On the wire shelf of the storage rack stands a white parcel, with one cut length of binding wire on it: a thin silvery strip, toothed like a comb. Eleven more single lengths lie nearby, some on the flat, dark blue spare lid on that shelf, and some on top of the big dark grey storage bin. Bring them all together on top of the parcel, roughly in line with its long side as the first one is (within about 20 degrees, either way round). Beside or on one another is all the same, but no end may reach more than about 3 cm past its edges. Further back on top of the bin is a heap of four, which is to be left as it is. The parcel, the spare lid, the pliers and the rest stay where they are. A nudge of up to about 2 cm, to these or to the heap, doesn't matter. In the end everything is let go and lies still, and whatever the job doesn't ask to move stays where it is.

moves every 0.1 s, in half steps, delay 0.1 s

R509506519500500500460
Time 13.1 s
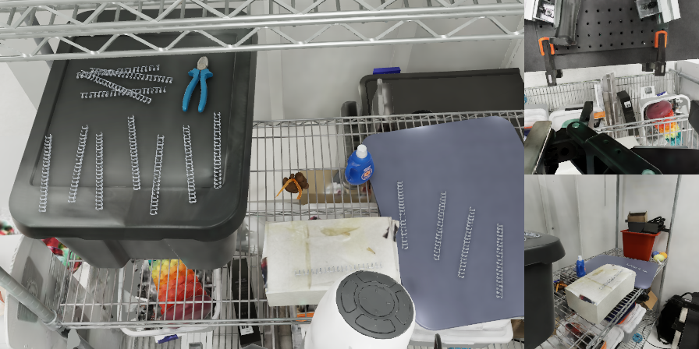C557 R505707291486599496401486507088e498608179

R519512538500500500460
R538524574503502500460
R556534604504502498460
R571544631506504495467
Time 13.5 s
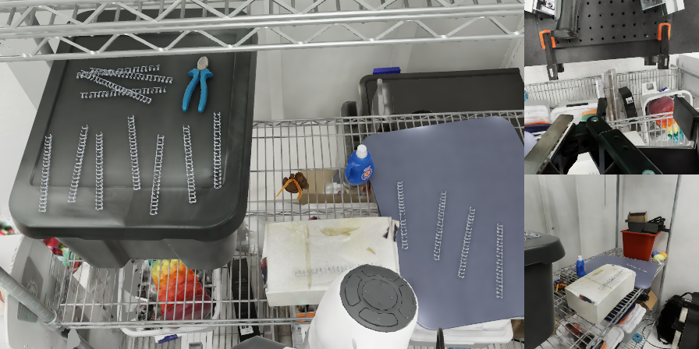C557 R508709295486599498401486508060e499606184

R580552650507506493476
R585558661509506491486
R587560665510506490500
R586562666511508491500
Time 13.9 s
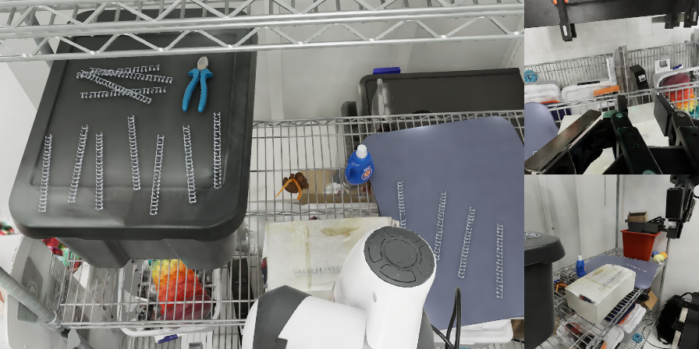C557 R518715315490599505401490512031e501600205

R583562667513508492500
R585564663513508492500
R588566663513508492500
R593570659516508492500
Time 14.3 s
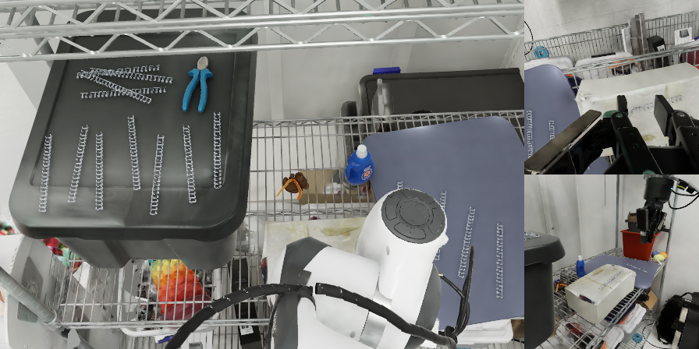C557 R531723337496599513402494516031e503601229

R598574655516508492500
R607582647516508492500
R613586641514508490500
R619592633515508489500
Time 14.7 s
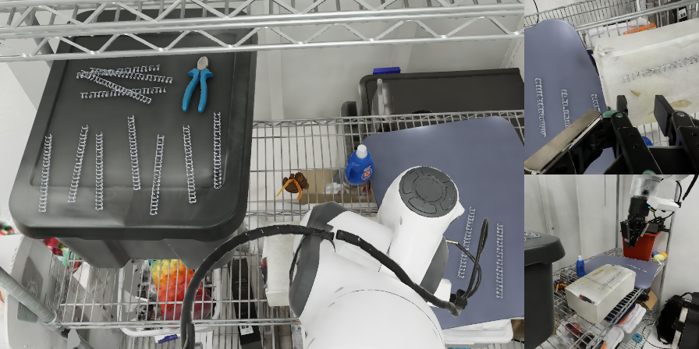C557 R544733357501598521402497521031e505608250

R621596627517508490500
R614598613512506494500
R609596599507502497500
R599586582
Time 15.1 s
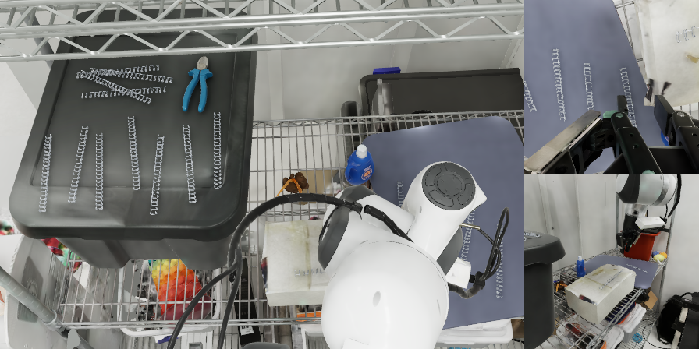C557 R561746372508596526403501526031e510620268

R590576571
R572564558
R559556549
R543544540
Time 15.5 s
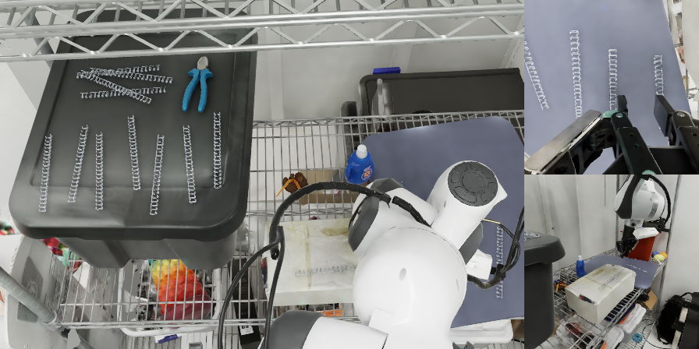C557 R574756379509596527404502527031e517632277

R531536532
R521526525
R513520519501498506500
R507514515501498506500
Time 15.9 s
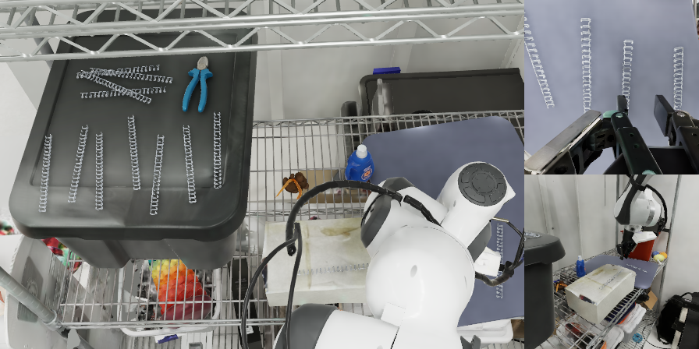C557 R579761383510596528404502527031e521638280

R500510510501496506500
R498508506501496506500
R497506505498496506500
R498506503498498506500
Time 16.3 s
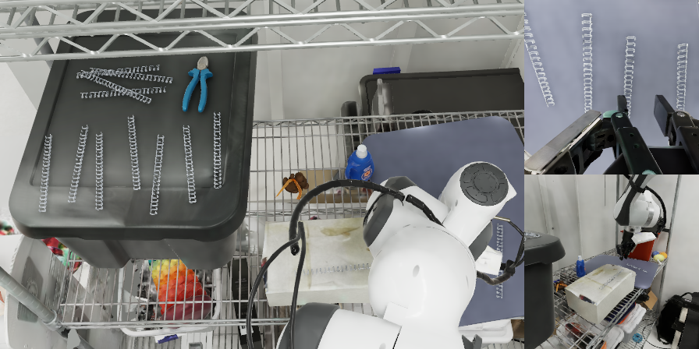C557 R580762384510595528404502527031e521640281

R498506503499498504500
R499506504
R499506502
hold
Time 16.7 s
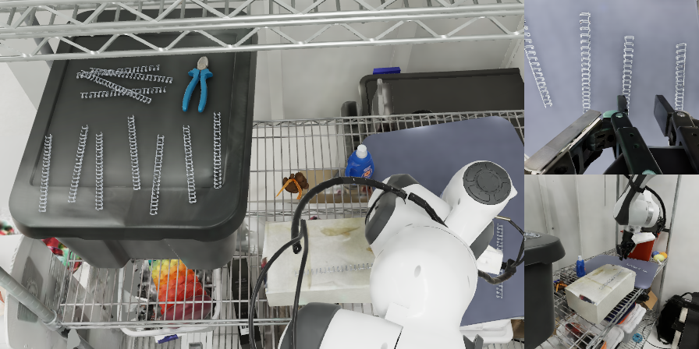C557 R580762384508596528403501526031e522640281

hold
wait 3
R503512510
R508526520
R516552540
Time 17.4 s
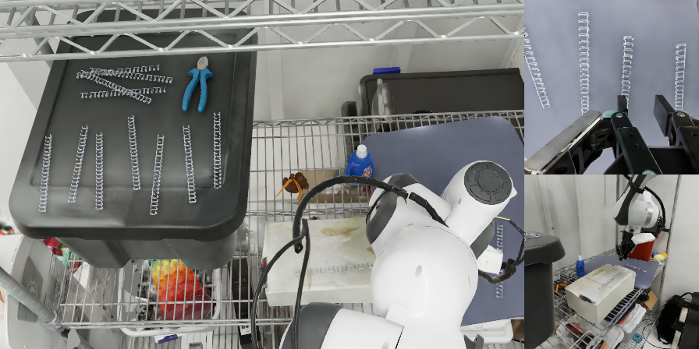C557 R580763385508596528403500526031e522642282

R521576557
R525586562
R525586562
R523576553
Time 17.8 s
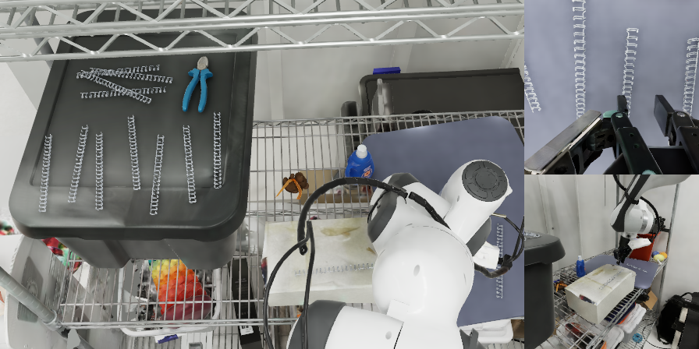C557 R581772390507596528403500524031e524651286

R520562548
R515548538
R512536531
R508526523
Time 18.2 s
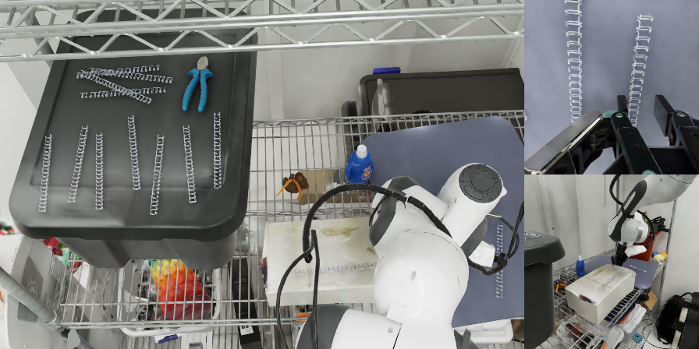C557 R583781395507596528403500524031e526663289

R507518517
R505512511
R504506508
R504502505
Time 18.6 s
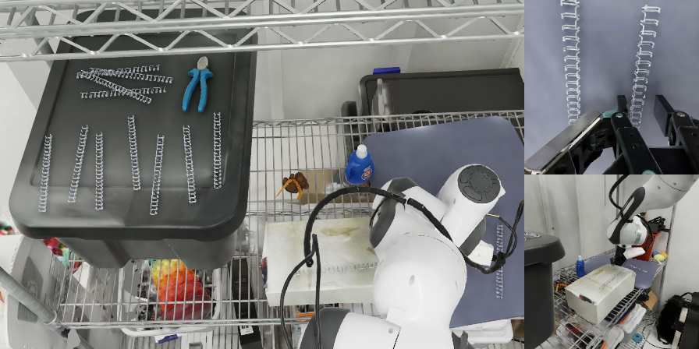C557 R584784397507596528403500524031e527667290

R502502504
hold
hold
hold
